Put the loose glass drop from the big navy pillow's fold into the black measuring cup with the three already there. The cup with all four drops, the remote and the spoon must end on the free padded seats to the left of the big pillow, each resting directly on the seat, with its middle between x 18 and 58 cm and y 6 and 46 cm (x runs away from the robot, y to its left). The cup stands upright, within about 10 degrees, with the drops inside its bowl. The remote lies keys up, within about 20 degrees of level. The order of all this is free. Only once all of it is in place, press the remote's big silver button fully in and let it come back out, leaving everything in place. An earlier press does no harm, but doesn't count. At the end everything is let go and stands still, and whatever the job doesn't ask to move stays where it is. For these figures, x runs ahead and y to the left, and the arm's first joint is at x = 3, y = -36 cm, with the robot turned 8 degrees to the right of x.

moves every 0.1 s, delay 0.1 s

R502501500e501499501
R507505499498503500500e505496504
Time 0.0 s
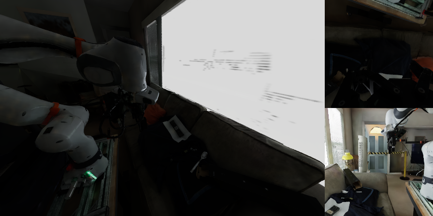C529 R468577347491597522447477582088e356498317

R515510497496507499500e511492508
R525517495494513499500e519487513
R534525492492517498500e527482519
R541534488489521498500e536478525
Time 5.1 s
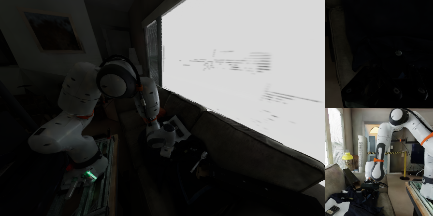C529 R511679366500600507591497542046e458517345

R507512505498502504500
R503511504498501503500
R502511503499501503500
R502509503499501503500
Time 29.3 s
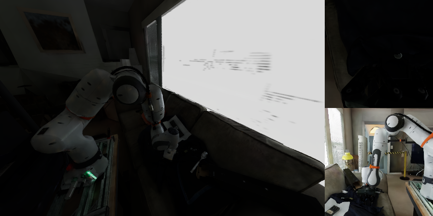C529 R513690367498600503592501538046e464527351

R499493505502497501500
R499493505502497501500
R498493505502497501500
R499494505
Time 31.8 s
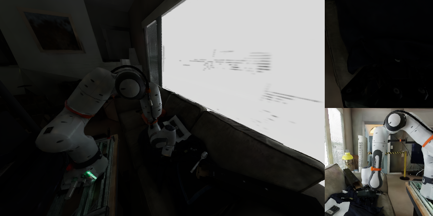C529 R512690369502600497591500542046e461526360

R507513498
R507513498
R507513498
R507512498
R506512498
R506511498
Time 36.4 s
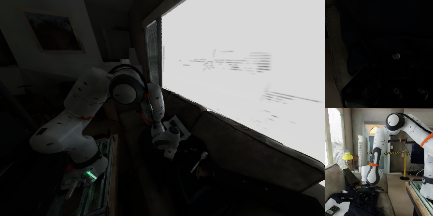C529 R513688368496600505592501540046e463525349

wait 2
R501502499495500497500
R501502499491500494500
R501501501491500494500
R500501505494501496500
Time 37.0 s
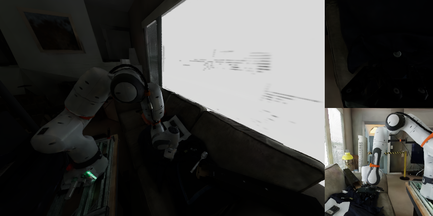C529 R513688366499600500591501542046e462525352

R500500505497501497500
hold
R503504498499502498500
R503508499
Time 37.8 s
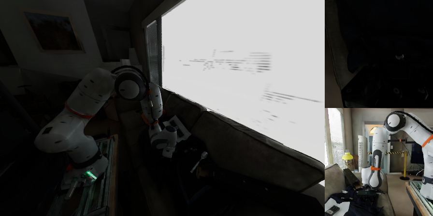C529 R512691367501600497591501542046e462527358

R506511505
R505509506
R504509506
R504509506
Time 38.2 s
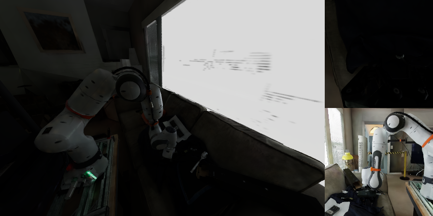C529 R513691366501600497591500541046e462527358

R504509506
R504509506
R503503506
R503497506
R502492506
R502486505
R502487505
R501487505
R501488504
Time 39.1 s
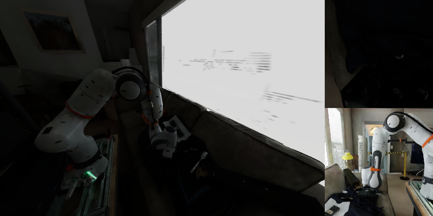C529 R513691367501600497591500541046e462527358

R501488504
R501492504
R501496504
R501497504
R502500504
R502503504
R502503504
R502506504
R502509504
R503510504
R503510504
R503509504
R502509504
R502509504
R502509504
R502509504
R502509504
R502508504
R502508504
R502508504
R502508504
R502508504
R502508504
R502502504
R501495503498500499500
R501490503
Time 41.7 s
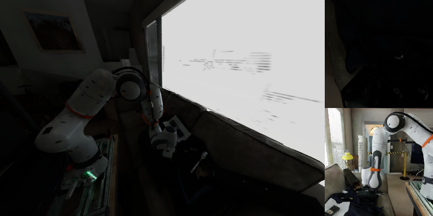C529 R513691367501600497591500541046e462528359

R500485503
R500484503
R500484503
R499485504
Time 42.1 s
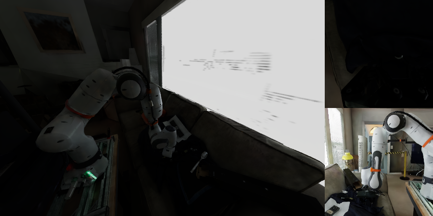C529 R513691367502600495591500540046e462527360

R499487505
R499492505
R499497505
R500500505
R500503506
R500506506
R501509506
R501509506
R501509506
R501509506
R501509506
R501509506
R501509506
R500503505
R500498505
R499492505
R499487505
R499487505
R499487505
R499487505
R499487505
R499492505
R501498504
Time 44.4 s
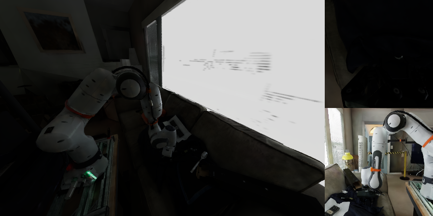C529 R513690368502600495592500540046e461527361

R501505503
R501510501
R502513501
R502516500
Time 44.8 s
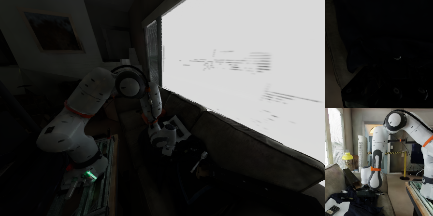C529 R513689368502600495591500540046e461526361

R502516500
R502516500
R502516500
R502517500
R502516500
R502515500
R502509500
R502502500
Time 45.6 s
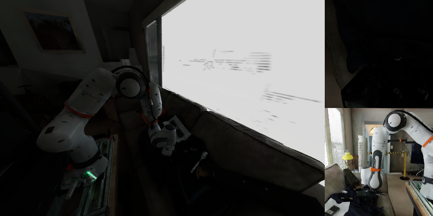C529 R513690368502600495591500541046e461526359

R501497500
R501492499
R501492499506500503500
R500493500512500506500
R501492499511500506500
R501492499508498505500
R502492498504498502500
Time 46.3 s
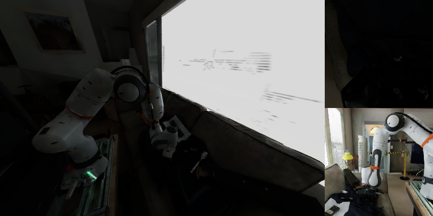C529 R513690368498600504592501539046e463526353

R501493500502498501500
R501493500
R501493500
R500493499
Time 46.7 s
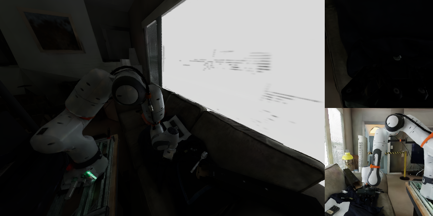C529 R513690369498600504592500540046e464526350

R501494499
R501495499
R500497499
hold
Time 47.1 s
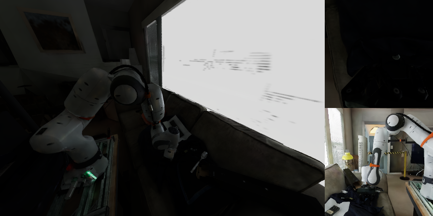C529 R513688369497600505591501541046e463525349

R498500499
R497501498
R497502498
R497502498
R497502499
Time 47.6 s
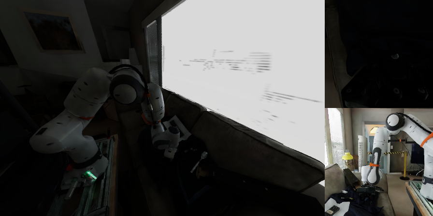C529 R514688369497600505591500540046e463525348

R497502499
R497502499
R498502499
hold
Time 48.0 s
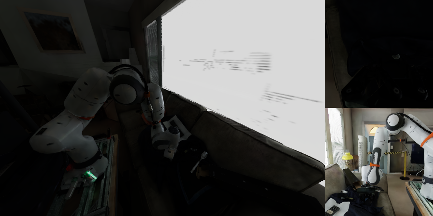C529 R513688368497600505592501540046e463525349

hold
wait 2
R501500501495500497500
R501500501491500495500
R500500502491500495500
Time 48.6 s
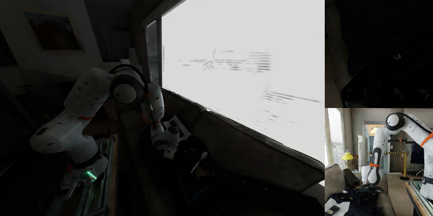C529 R513688368498600503591501541046e463525351

R499500505494501496500
R500499504497501498500
R501499499498502499500
R502503498
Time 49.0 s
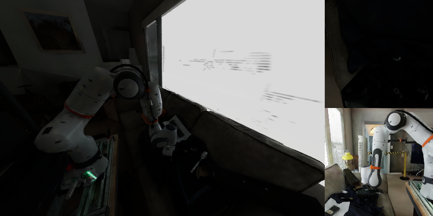C529 R513688369500600498591500542046e461525357

R502507499
R502511500
R502514501
R503516502
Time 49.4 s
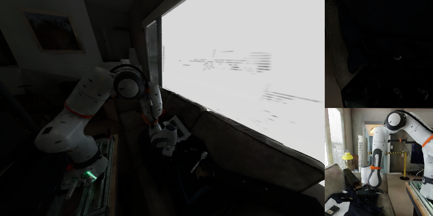C529 R512689369500600498591501541046e461525358

R504517502
R506515502
R506513502
R506512502
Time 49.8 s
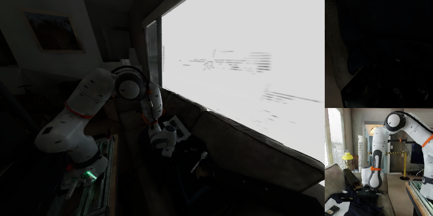C529 R512690369500600498591500541046e462526358

R506512502
R506513502
R505512502
R504507502
R503501502
R503495502
R502490502
R502490502
R502490502
R501490502
R501490502
R501495502
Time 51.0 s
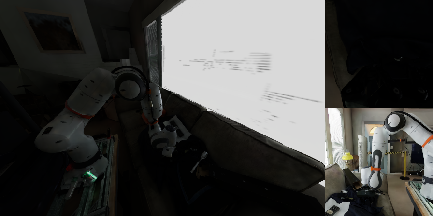C529 R513690368501600497591500541046e462526358

R502500502
R501503501
R501507501
R502510501
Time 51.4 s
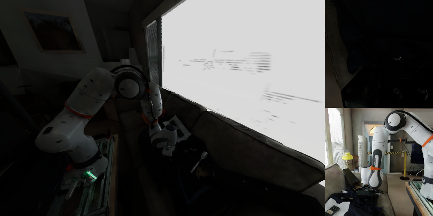C529 R513689369501600497592500540046e461526359

R502510501
R502513501
R502516501
R502517501
R502516501
R502516501
R502516501
R502516501
R502516501
R502515501
R503514502
R503512502
R503512502
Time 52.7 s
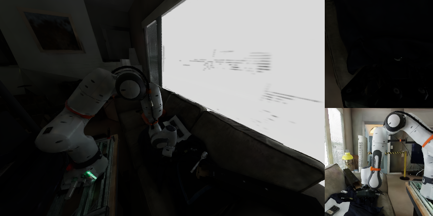C529 R513690368500600497591501540046e462527359

R503511502
R503511502
R502511502
R502511502
R502511502
R502511502
R502511502
R502511502
R502511502
R502504502
R501498501
R501493501
R500487501
R500487501
R500487501
R501488500
R502489499
R503494499
R503500500
R503503500
R504506500
R504509500
R504513500
R504513500
R504513500
R504513500
R504513500
R504512500
R504512500
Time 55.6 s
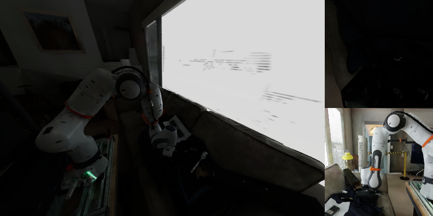C529 R513691368500600497591501541046e462527359

R503506500
R503500500
R502495500
R502489499
R501489499
R501490499
R501490499
R501490499
R502494499
R502497500
R502499500
R502502500
R503505500
R503505500
R503508500
R503511500
R503511500
R503511500
R503511500
R503511500
R503511500
R503511500
R503511500
R503511500
R503511500
R503511500
R503510500
R503510500
R503510500
R503510500
R503504500
R502498500
R502492499
R501487499
R501487499
R501486499
R502488498
R502489497
R503494498
R503498498
R503502498
R504505498
R504508498
R504511498
R504511498
R504511498
R504511499
R504511499
R504511499
R504511499
R504505498
R503499498
R503494498
R502489498
R502489498
R502489498
R502489498
R502489498
R502493498
R502498499
R502501500
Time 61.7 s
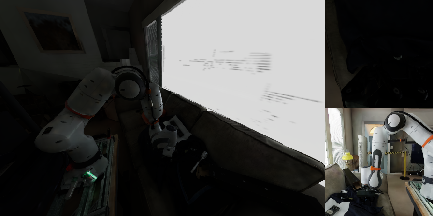C529 R513690368501600497591501541046e462526358

R501505501
R501508501
R500509501
R500512502
R500515502
R500515502
R500515502
R500515502
R500515502
R500515501
R500514502
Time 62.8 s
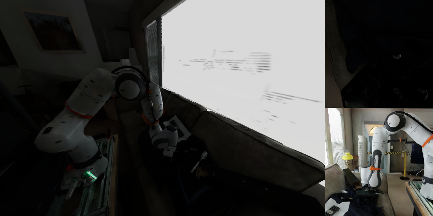C529 R514690367501600497592501540046e462527358

R500512502
R501511503
R501510503
R501509504
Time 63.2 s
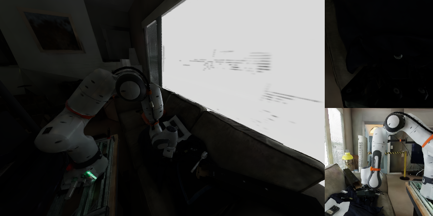C529 R514691367501600497592501540046e462527358

R500509503
R500509503
R500509503
R500508503
R500508503
R500508503
R500508503
R500508503
R500508503
R500508503
R499502503499499499500
R499495503498499498500
R498490502498499498500
R498484502498500498500
R498484502
R498484502
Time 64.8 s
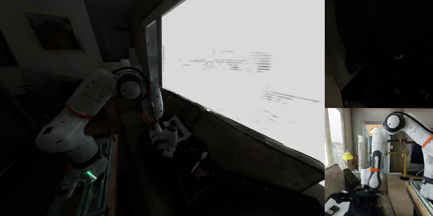C529 R514691367501600495592501540046e462527359

R497485503
R496486504
R496492504
R497499505
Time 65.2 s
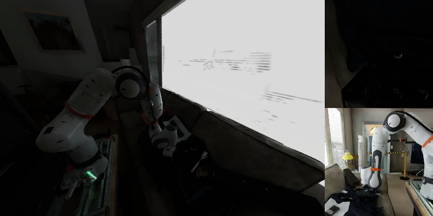C529 R514690367501600495592501540046e461527360

R498504504
R498507503
R498511503
R498514503
R498514503
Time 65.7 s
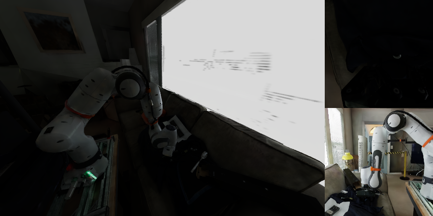C529 R514690367502600495592500540046e461527360

R497513503
R497513503
R497513503
R497513503
R497513503
R496507502
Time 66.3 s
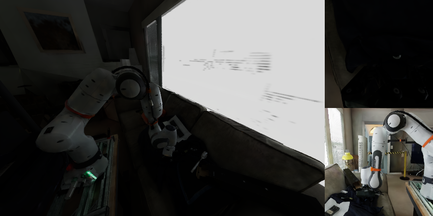C529 R514690368503600495592500540046e461527360

R496501502
R496495502
R496490502
R496490502
R496490502
R496489502
R496489502
R496494502
R497500502
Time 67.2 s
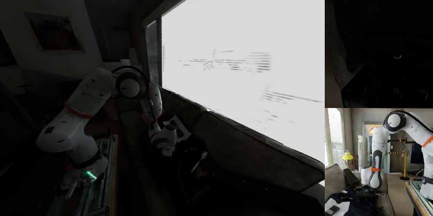C529 R514689368503600495591499540046e461526361

R498506501
R499510500
R499514499
R500517499
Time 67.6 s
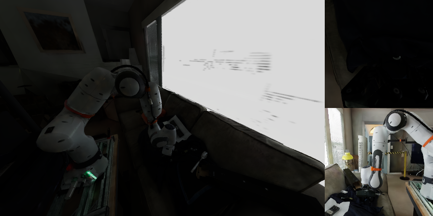C529 R513689368503600495591499541046e460526361

R500517499
R500517499
R500517499
R500517498
R500516499
R501515499
R502506499
R501500499
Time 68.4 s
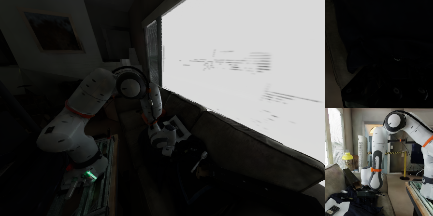C529 R513690368502600494591500541046e461527361

R500494499
R500489499
R500489499506500503500
R500490499512500507500
R500490499512500506500
R500489498509499505500
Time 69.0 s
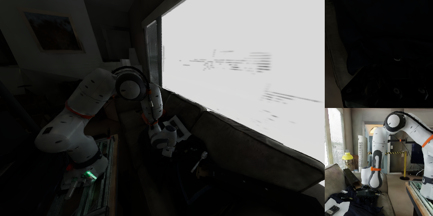C529 R513690368499600501592500539046e462527356

R501490498505498503500
R499491500502497502500
R498491501501497502500
R498491501501497502500
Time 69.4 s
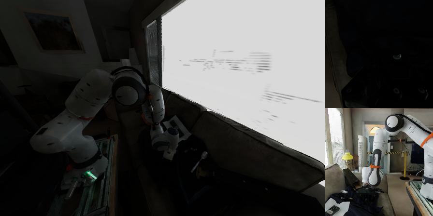C529 R513690368498600504592500539046e464526349

R498492501
R499494499
R499496497
R498499496
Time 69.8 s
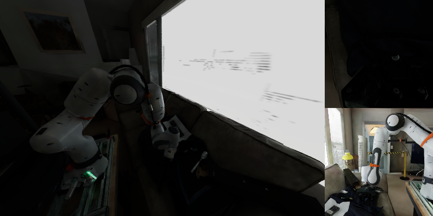C529 R514688369497600505591500541046e463525348

R497501496
R496502498
R496502499
R497502500
